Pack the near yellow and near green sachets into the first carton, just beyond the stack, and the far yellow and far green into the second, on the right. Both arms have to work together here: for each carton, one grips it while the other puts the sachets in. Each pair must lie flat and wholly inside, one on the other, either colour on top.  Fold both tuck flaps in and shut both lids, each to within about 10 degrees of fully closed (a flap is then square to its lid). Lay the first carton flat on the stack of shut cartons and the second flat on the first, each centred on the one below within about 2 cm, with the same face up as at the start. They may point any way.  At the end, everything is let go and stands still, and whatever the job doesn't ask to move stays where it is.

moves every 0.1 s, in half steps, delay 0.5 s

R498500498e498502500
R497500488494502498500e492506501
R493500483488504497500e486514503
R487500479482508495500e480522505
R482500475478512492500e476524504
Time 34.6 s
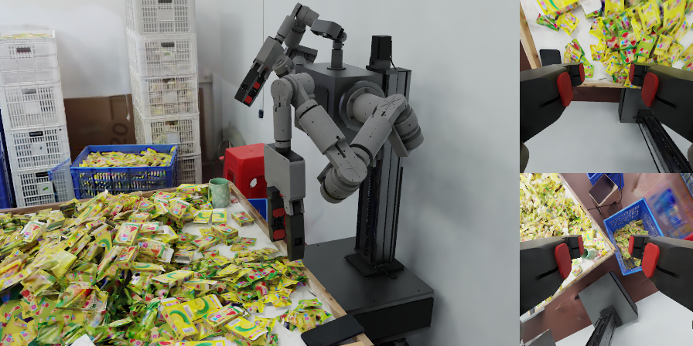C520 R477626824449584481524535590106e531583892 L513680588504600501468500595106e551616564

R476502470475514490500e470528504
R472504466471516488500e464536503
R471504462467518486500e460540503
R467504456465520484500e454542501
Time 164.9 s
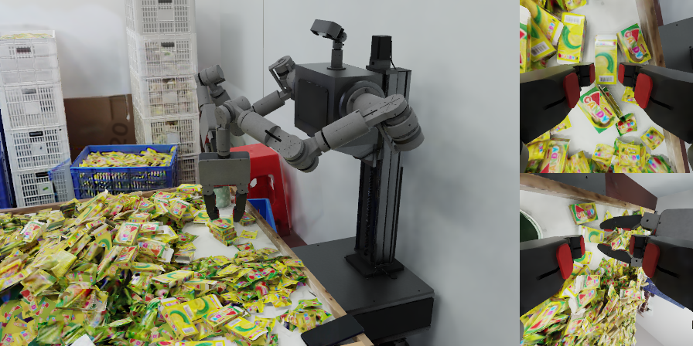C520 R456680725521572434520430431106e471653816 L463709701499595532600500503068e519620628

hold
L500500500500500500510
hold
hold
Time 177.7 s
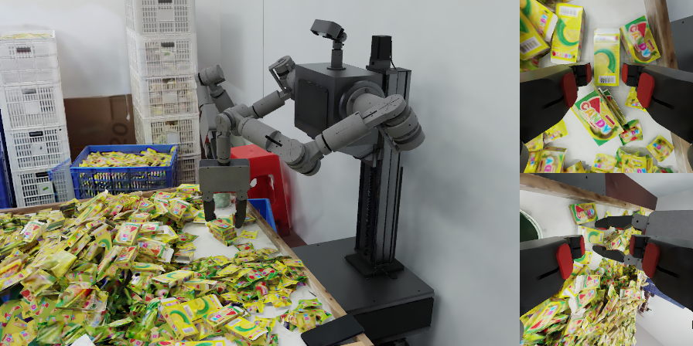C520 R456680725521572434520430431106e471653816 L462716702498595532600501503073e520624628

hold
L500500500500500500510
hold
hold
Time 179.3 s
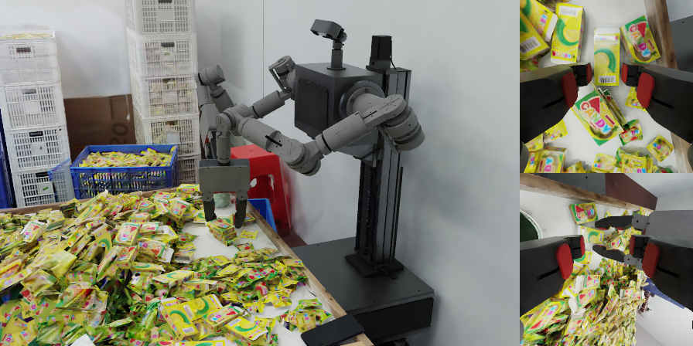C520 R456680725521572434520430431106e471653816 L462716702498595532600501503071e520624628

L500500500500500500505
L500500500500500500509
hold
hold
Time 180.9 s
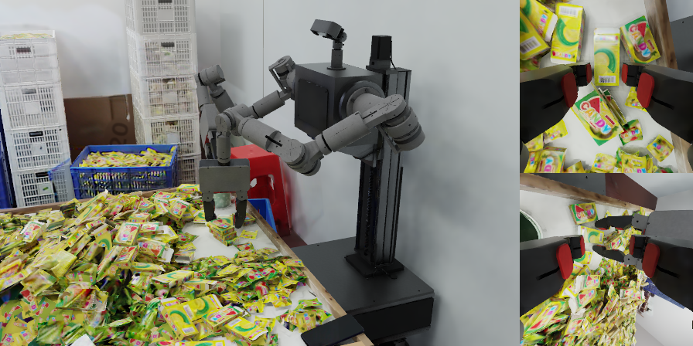C520 R456680725521572434520430431106e471653816 L462716702498595532600501503073e520624628

hold
L500500500500500500510
L500502498500500500496
L500506496500500500495
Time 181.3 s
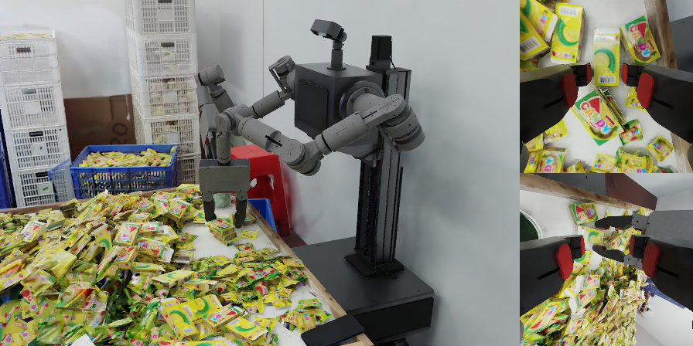C520 R456680725521572434520430431106e471653816 L462716702498595532600501503073e520624628

L500504496500500500495
L500500498500500500495
L500500500500500500495
L500500500500500500495
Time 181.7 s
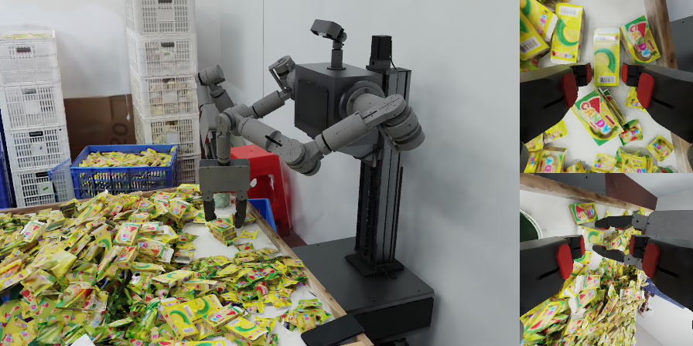C520 R456680725521572434520430431106e471653816 L462716702498595532600501503070e520624628

L500500500500502500495
L500500500500500500495
L500500500500500500495
L500500500500500500495
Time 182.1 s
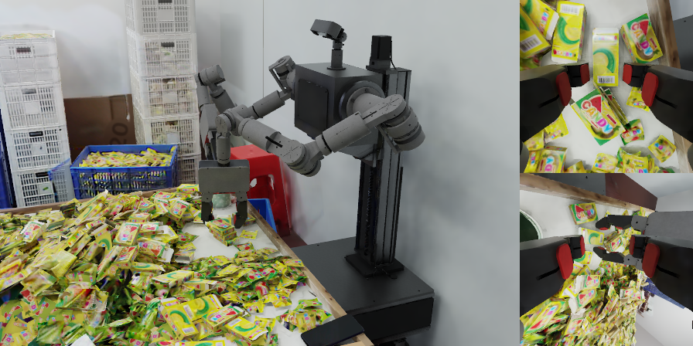C520 R456680725521572434520430431106e471653816 L461716701497595532600502503057e520624628

L500502500500500500495
L500500500500500500495
L500500500500500500495
L500500500500500500495
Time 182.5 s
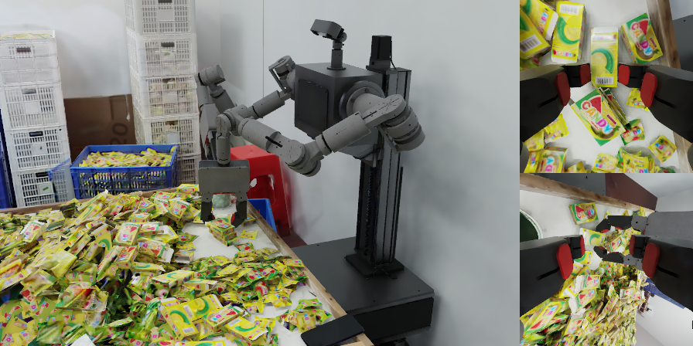C520 R456680725521572434520430431106e471653816 L461716701497595532600502503037e520624628

L500500500500500500495
L500500500500500500509
hold
hold
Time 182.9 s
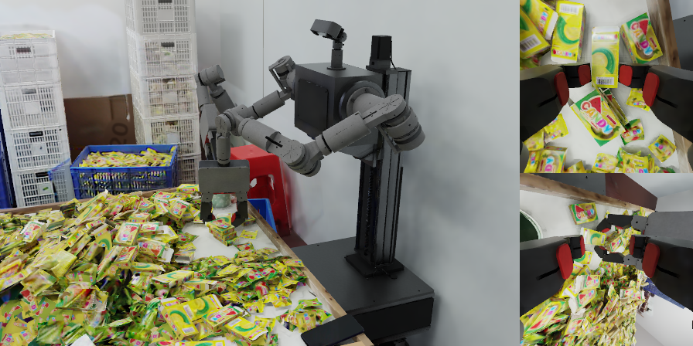C520 R456680725521572434520430431106e471653816 L462716701498595532600502503033e520624628

hold
L500506500
L500510500
L500510500
L500510500
L500506500
L500502500500500500495
L500502500498500500495
L500500500498500500495
L500500500500500500495
L500500498500500500495
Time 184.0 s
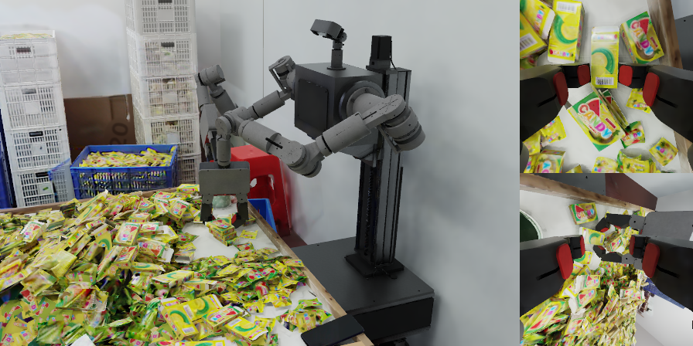C520 R456680725521572434520430431106e471653816 L462718702498595532600501503030e521625628

L500500500500500500495
L500500500500500500509
L499496508
L501496516
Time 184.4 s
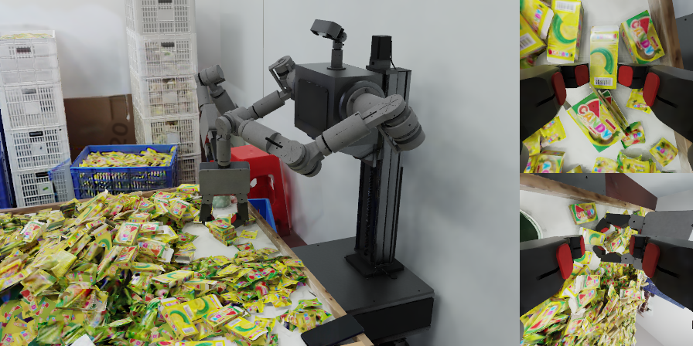C520 R456680725521572434520430431106e471653816 L462718702498595532600501502026e521625629

L503480518
L505466518500500500495
Re494496522 L503446512500500500495
Re494494524 L504432506500500500495
R512502475498508500500 L505430492500502502509
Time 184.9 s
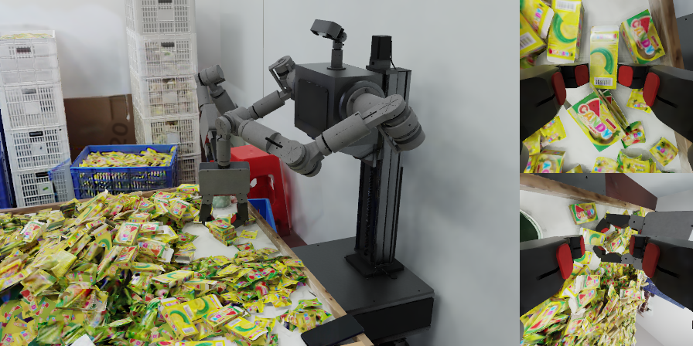C520 R456680725521572434520430431106e471653816 L462718702498595531600502503025e520624629

R524504450494516502500 L505432480
R530506442494518500500 L515452457496504506500
R534510442494518500500 L521476427491504509500e510530447
R530510444494518500500 L522486415491506509500e514540443
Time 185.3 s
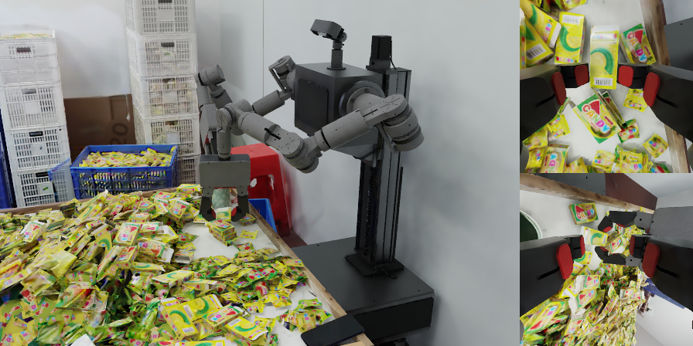C520 R456680725521572434520430431106e471653818 L462711704498595531600501503025e519618628

R530512446494518498500 L524492409489506509500
R530516448494516500500 L522490409489506509500
R530522450496514500500 L522488411491506511500
R530524450496514500500 L516496447496504506500e514528475
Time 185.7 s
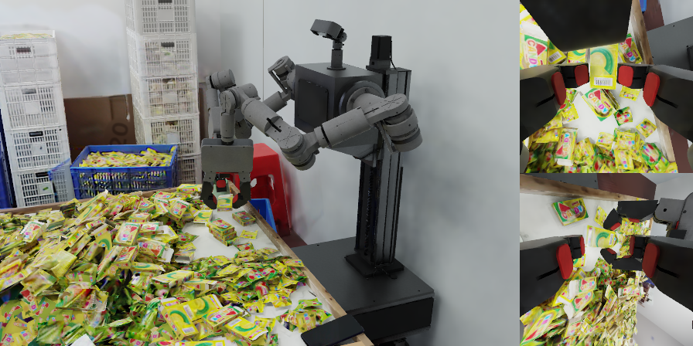C520 R460681715512569429512428432106e477659816 L465697699495595530600505500025e518614622

R529524452496514500500 L503500484e506522506
R522516471498508500500
R513506491e519508491
R510500495e497500512
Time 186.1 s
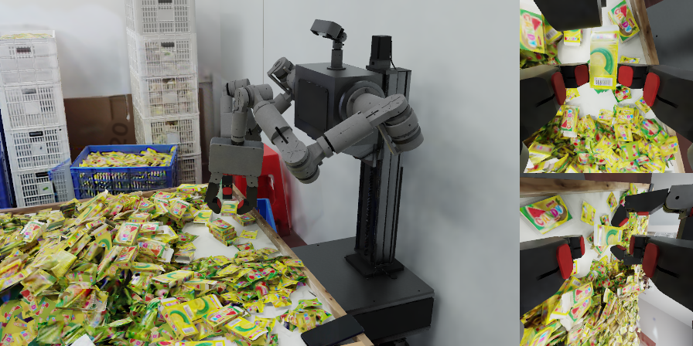C520 R465683704502566425503425434106e488666813 L469695680489597523599513495025e521620611

R506500496e489498521
R508502499e490498521
R508502499
R504502498e491498519
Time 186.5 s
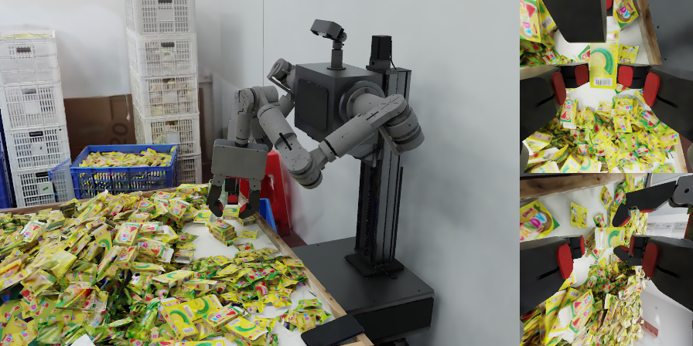C520 R469686696496564424497423436106e498672808 L471695675488597522599513494025e523624608

R502500498e486498523
R500500500e493498514
Re495500510
Re493498512
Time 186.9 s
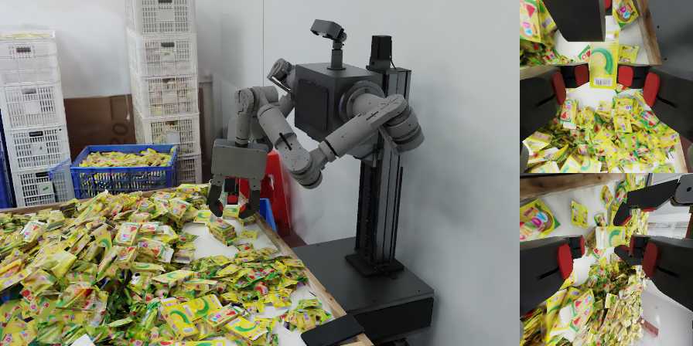C520 R469687696496565424497424435106e498672807 L471695675488597522599513494025e523624608

Re493498514
Re493500512
R501502480
R501504458
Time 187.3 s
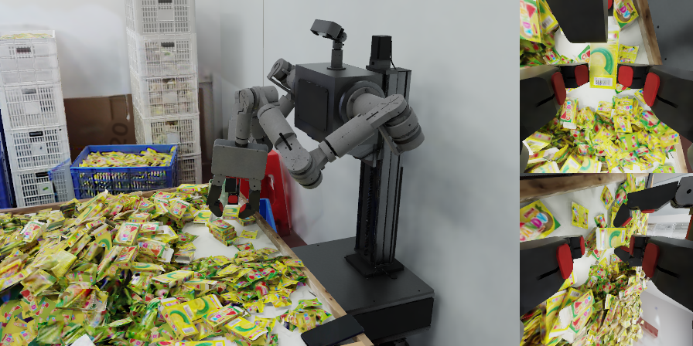C520 R469687696496565424497424435106e498672807 L471695675488597522599513494025e523624608

R501504450
R499502452
R500482468
R499462482
R498454494e481478455
R498452502e483476455
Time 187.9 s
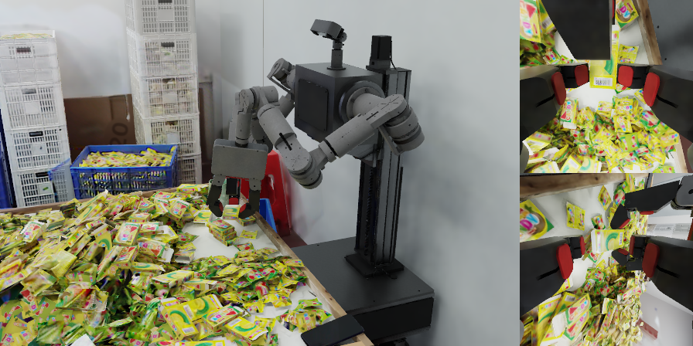C520 R470688691496565424498424435106e498671804 L471695675488597522599513494025e523624608

R501470518
R502488534
R503494538
R501496538
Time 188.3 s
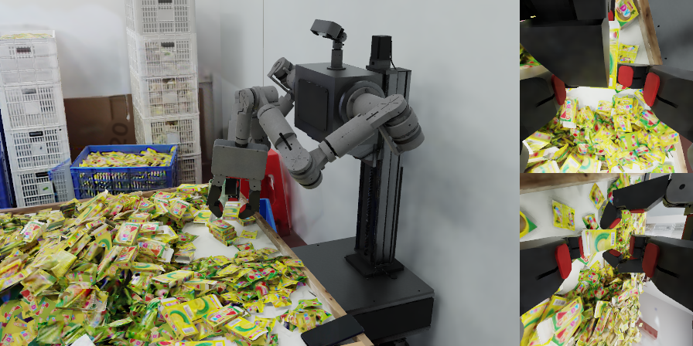C520 R470683685496565424497424435106e495669798 L471695674488597521599513494025e523624608

R500498522
R502500506e504500494
Re505500490
hold
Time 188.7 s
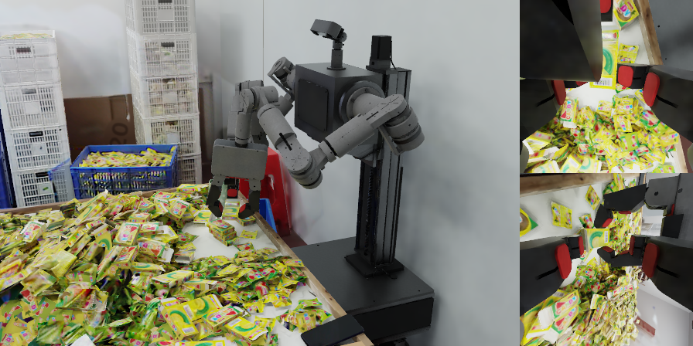C520 R469677689496564423498423436106e493666794 L471695674488597521599513494024e523624608

hold
hold
R500500506 L489500479496528504500
R501500512 L477500458491556507500
